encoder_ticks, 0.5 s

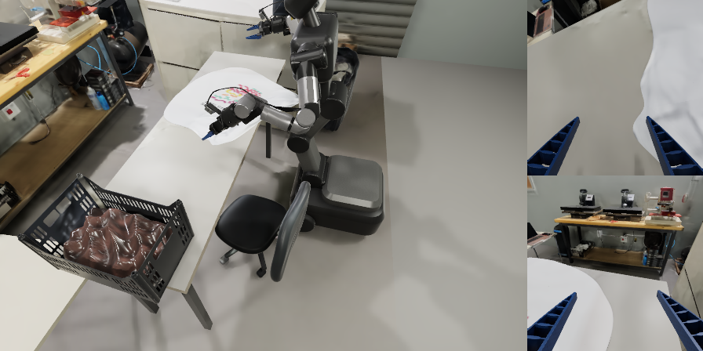R joints -9 -15 -43 -136 123 -76 64, 439 -325 223, 94 23 -25, 25 -97 3, 101. L joints 12 52 24 -117 -129 -60 -77, 403 479 72, 72 8 -68, -17 -94 -29, 85. Camera -143 1451 1016, 18 -63 -76, -97 -26 -1
1941,1881,1563,502,3452,1187,2779,101,2179,2640,2322,722,576,1370,1171,85

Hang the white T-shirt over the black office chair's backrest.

1941,1881,1563,502,3452,1187,2779,101,1964,2689,2207,884,648,1308,1164,76
